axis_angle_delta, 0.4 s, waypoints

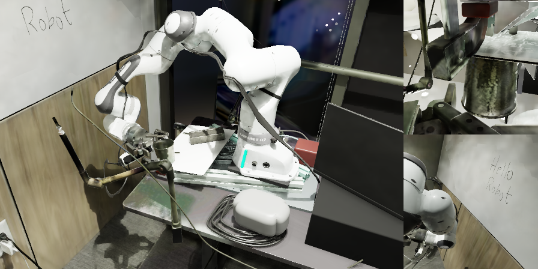R 302 119 85, -92 37 14, -37 -93 2, 88. Camera -249 947 790, 36 -76 -55, -90 -43 0

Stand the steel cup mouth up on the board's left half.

position: 3.8 -1.1 2.9; rotation: -0.43 -0.89 0.14 4.8
